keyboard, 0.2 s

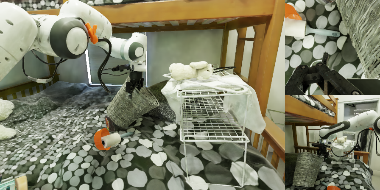R -61 314 958, -14 99 7, 51 1 86, 77. Camera 560, -1 30 95, 100 4 0

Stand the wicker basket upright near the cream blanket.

> a3 f1 s5 k1 e1
